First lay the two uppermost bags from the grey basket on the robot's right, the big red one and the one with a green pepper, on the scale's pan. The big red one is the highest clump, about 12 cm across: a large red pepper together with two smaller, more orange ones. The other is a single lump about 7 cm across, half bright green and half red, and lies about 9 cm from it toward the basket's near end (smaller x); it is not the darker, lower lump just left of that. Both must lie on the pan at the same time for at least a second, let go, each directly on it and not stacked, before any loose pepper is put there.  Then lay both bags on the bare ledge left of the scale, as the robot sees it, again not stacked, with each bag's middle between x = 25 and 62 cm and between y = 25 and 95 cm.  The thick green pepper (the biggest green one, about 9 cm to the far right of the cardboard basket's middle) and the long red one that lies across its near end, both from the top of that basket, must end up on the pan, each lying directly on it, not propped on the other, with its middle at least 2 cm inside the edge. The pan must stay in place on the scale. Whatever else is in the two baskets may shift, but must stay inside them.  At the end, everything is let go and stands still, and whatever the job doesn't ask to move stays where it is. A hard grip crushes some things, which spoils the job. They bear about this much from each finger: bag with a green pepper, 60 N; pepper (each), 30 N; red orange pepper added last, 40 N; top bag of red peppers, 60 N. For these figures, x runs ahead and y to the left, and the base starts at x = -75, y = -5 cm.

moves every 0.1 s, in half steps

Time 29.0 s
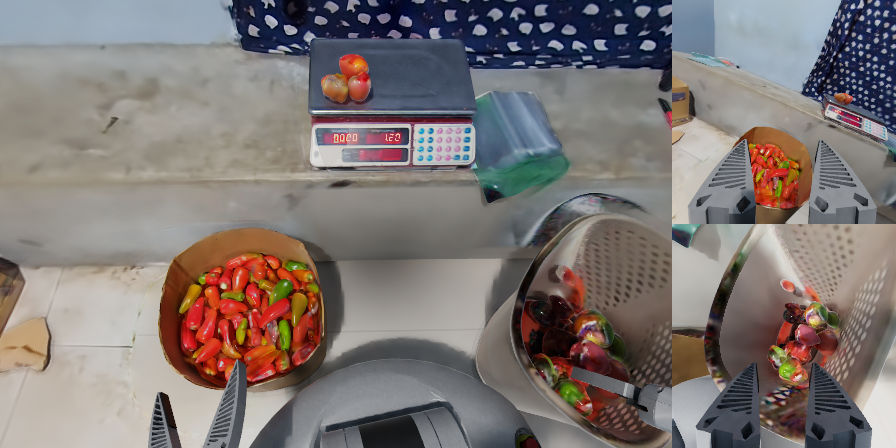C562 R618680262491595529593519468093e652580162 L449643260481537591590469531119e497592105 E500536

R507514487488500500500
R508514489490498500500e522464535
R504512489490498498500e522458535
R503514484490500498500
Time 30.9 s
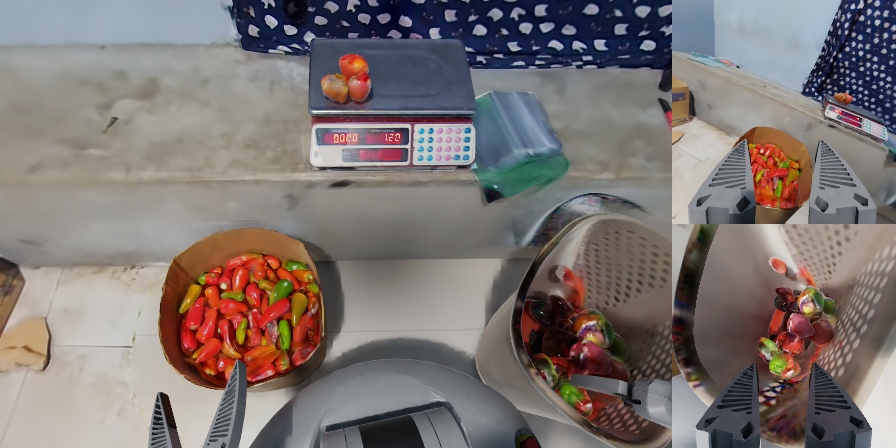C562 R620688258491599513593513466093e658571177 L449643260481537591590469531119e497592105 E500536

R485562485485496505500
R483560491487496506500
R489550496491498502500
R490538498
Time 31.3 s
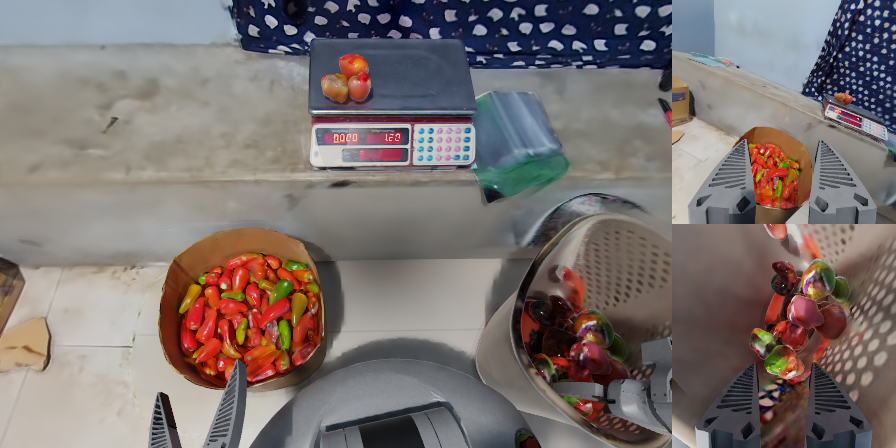C562 R617699256488599505593513466093e659573186 L449643260481537591590469531119e497592105 E500536

R494532501
R498532502
R498530502
R498530500
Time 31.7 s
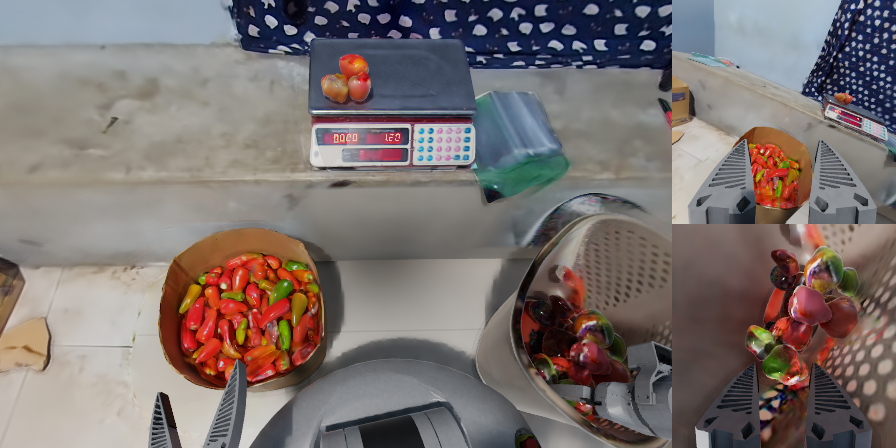C562 R616705255487599505593514466093e658574189 L449643260481537591590469531119e497592105 E500536

R500518502502498498494
R502506502500498498494
R502502500500498500488
R502500500500500500488
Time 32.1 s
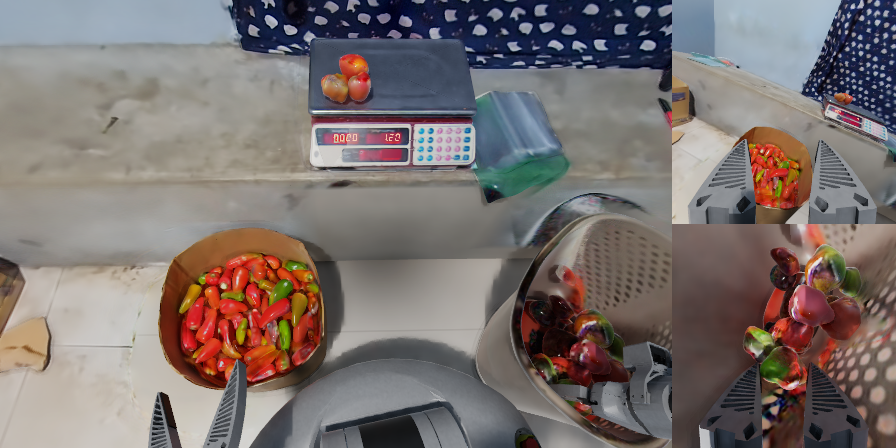C562 R616707256487599505593514466081e658574190 L449643260481537591590469531119e497592105 E500536

R500500498500498500488
R503500496500498500488
R502500498500498500488
R500500498500500500494
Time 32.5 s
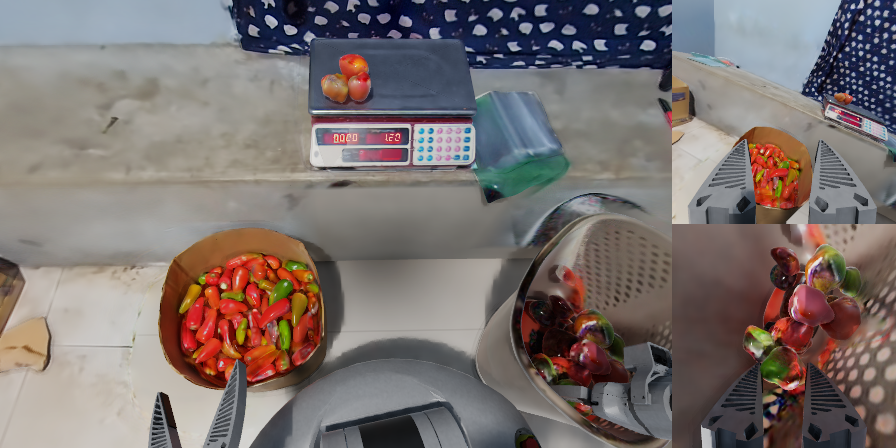C562 R616707255487599505593514466078e658574190 L449643260481537591590469531119e497592105 E500536

R500500500500500500494
R501472504500500500494
R502442509500500500504
R498428510
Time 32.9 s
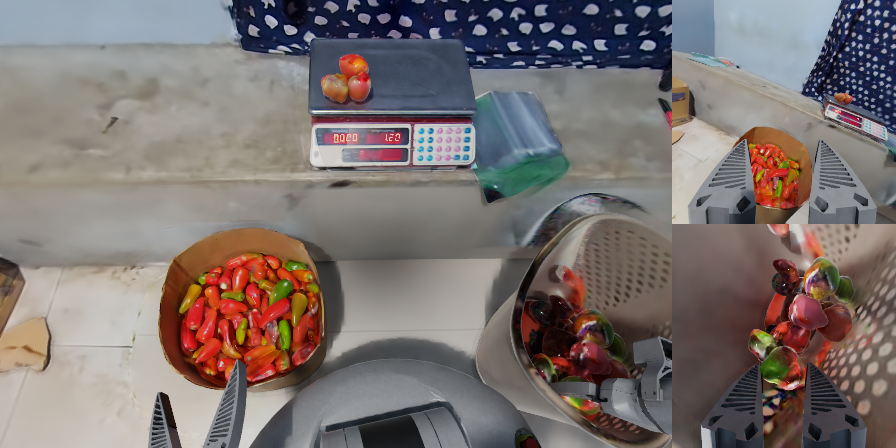C562 R617699257488599506593513467078e658573188 L449643260481537591590469531119e497592105 E500536

R499430506
R498458502
R496486497
R496496499
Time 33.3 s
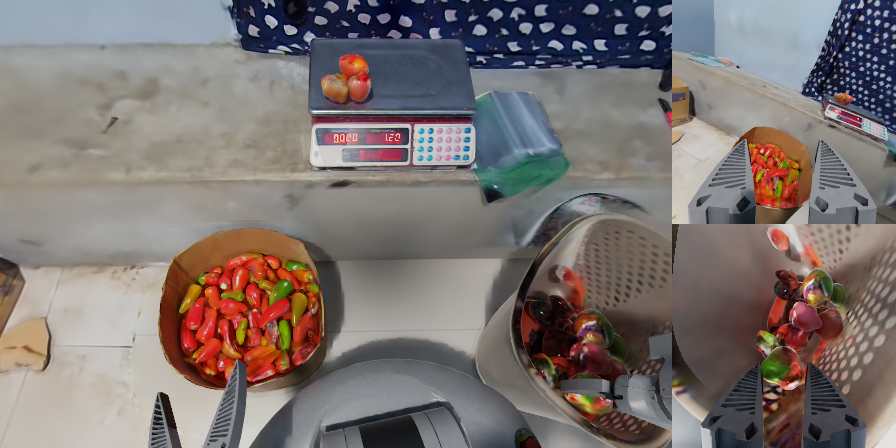C562 R617693257488599505593513467078e659572185 L449643260481537591590469531119e497592105 E500536

R496496501
R496496501
hold
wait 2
R488480520516502499500
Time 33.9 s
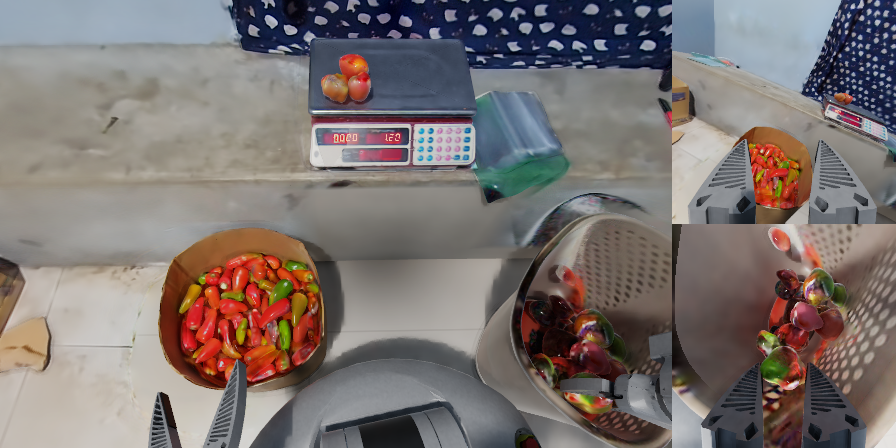C562 R617692257488599505593513466078e659572185 L449643260481537591590469531119e497592105 E500536

R478462540533504500500
R477454553540508502500 Le460494486
R478454549540508502500 Le447492481
R478452551540508502500 L504500499
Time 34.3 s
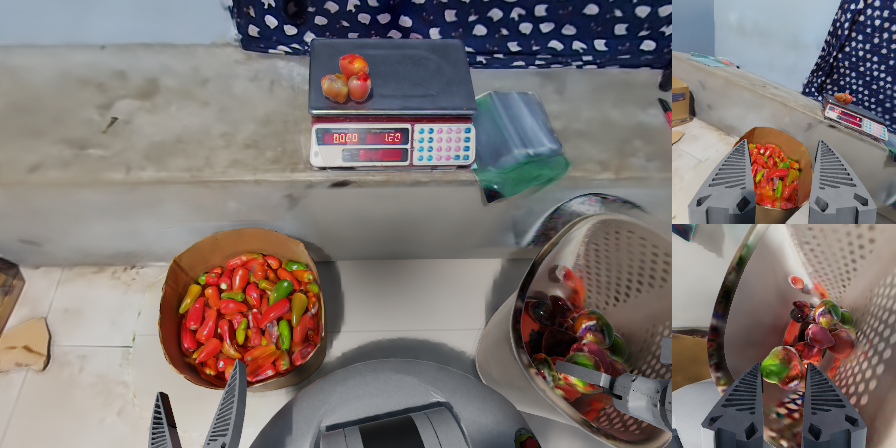C562 R611683267488593533592523469078e656572169 L449643260481537591590469531119e491591103 E500536

R475450552540508502500
R475448556538506501500e477502442 Le448490486
R474448558538506501500e478506455 Le436490483
R484466540526504501500 L504502501
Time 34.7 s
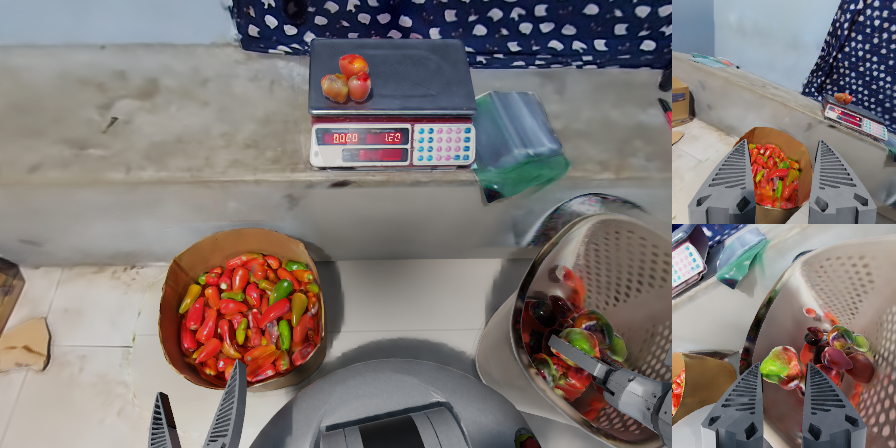C562 R606674277489582556591531473077e651574157 L449643260481537591590469531119e486590102 E500536

R484464542524504501500
R477458553529504500500
R476456550526502501500 Le457492492
R477456553526502501500 Le457492492
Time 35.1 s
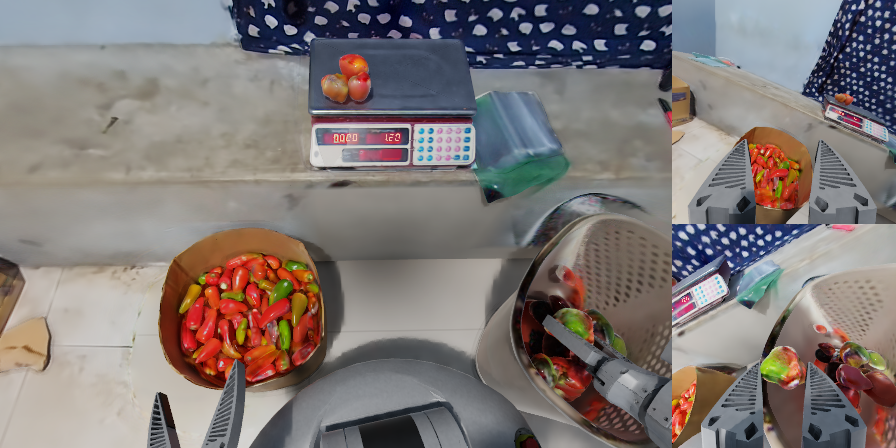C562 R602667286490572569591535477077e649577155 L449643260481537591590469531119e482590101 E500536

R475456556529500500500
R472452560527500499500
R472452562525500499500 L495494526497500506494
R471452564523500498500 L492488553494500509494
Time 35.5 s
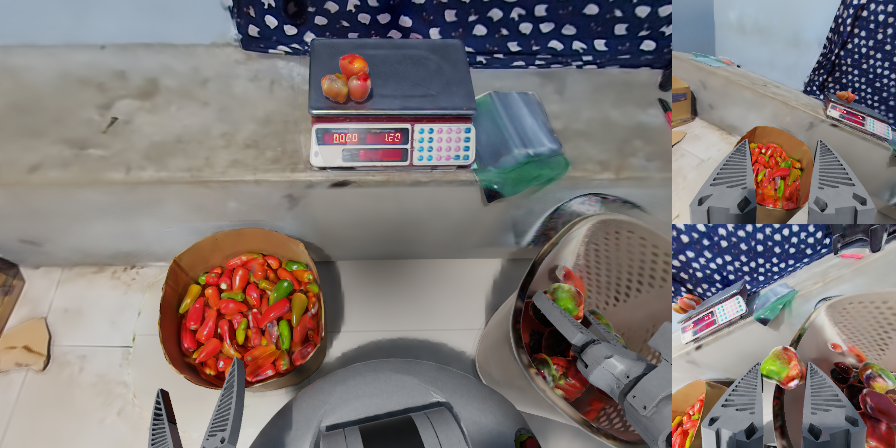C562 R596659296490560580591538483077e648584158 L449643262480539590590471532114e479593103 E500536

R474454562521498498500 L495476568496502511500
R471456564521498498500e497546534 L494474570497502514494e449598563
R471458564519498498500e498548540 L496474573497502514494e448600579
R473454564517498497500 L498474571498502512500
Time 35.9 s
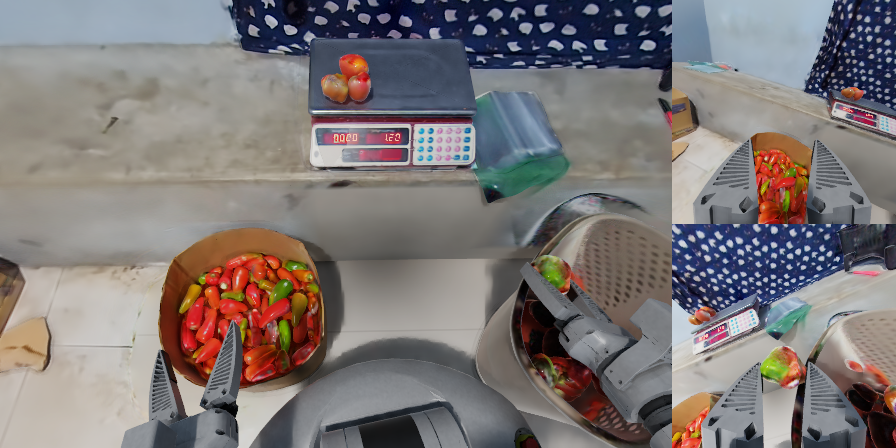C562 R590653307490551586592538489077e649592166 L447641275477541588592480533106e471612116 E500536

R473454564515496497500 L500472571498502512495
R468456567513494496500 L500472573498502512495
R470462561511494496500 L498472571500502510500
R468464561509494496500 L498476571500500510500
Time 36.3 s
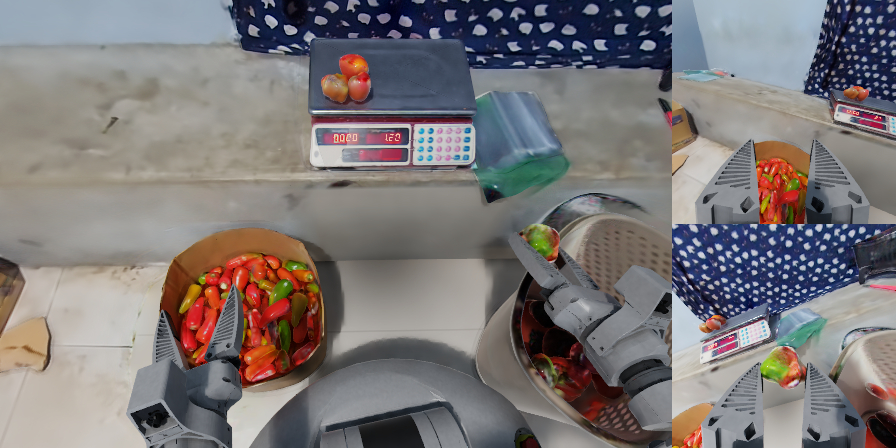C562 R584646319488545589593536495077e650597178 L447637288475542587593487533101e467628136 E500536

R467466563507494495500e498528573 L500480571500500510500
R467466563505494493500e496526571 L493478566500500510500
R469464563505494493500 L493480566500500510494
R468460567507494495500 L495482568500498510494e466520589
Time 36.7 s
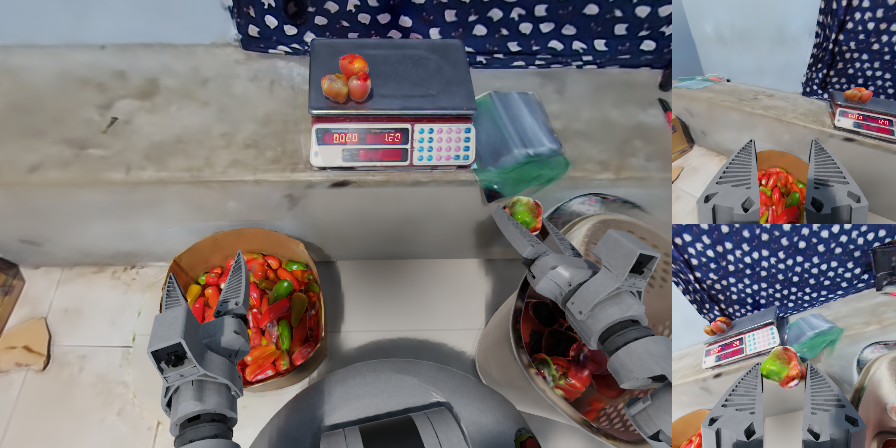C562 R578641330486544589595533499077e650602192 L447635302473541587594492533096e464635155 E500536

R471462564507494495500 L493482566502498509500e466512579
R471460566507494493500 L501482567505500507500
R468460567505494493500e481526568 L501484567505500507500
R472454568507494493500e474534560 L495484564505498507500
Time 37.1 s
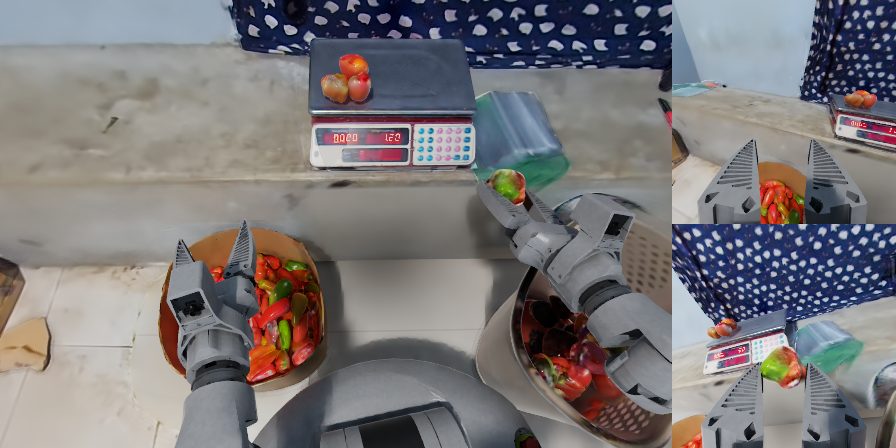C562 R571636341484542589596528504077e648604207 L449633315472538588594494532094e460637170 E500536

R470454568507494495500 L495482564505498507500
R470460568505494495500 L499482567505498505500
R473456566505494495500 L498482563505498505500
R472456568505496495500 L498480563503498505500
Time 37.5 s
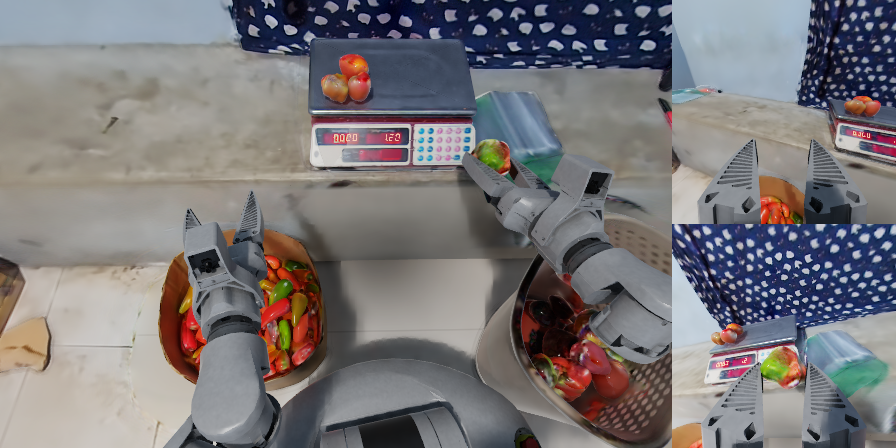C562 R565631353481542589597524509077e642607219 L451631328472535589595495532094e459637182 E500536

R470460568505496495500e457524565 L497480565
R471458566505494497500e457520561 L498480563501496504500
R469466565503494494500 L496480562499496506500e488482573
R466470567502496492500 L497478567497498506500e485478577
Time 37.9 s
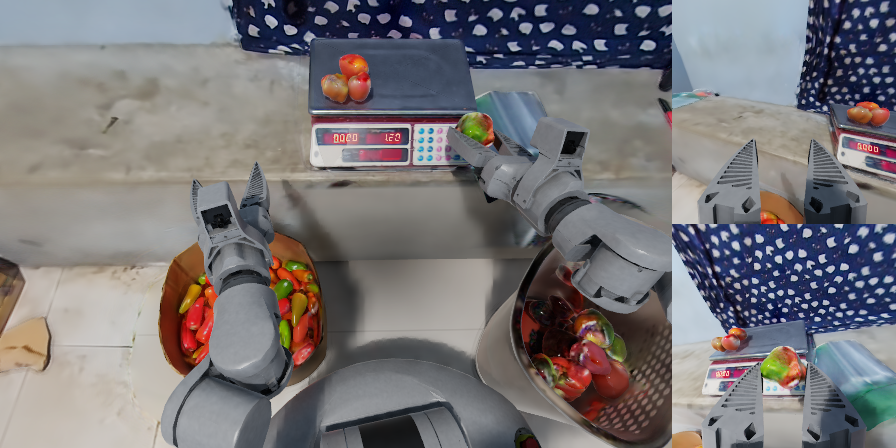C562 R559627363479542588597521513077e635611230 L452628339470535589594497533094e459635194 E500536

R470464568503496494500 L500478563
R472462570501496494500 L502478562497500504500
R470472570500496492500 L502478564495498503500
R468472567500496492500 L500478563495498505500
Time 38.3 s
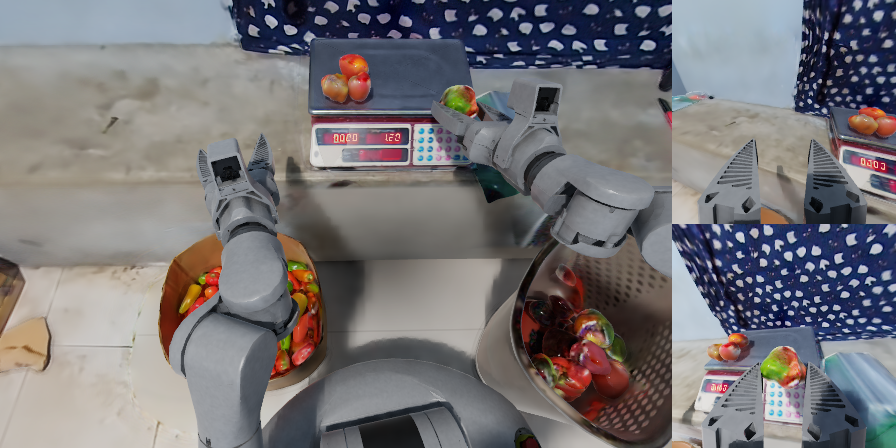C562 R552624377479545586597515516077e624610245 L454625354470538588594499533094e459630210 E500536

R468476567498496491500 L498476563495498505500
R468480569496496491500 L492474564495498505500
R470480568496496491500 L494474560495498505500
R470486570494496489500 L494474560495498505500
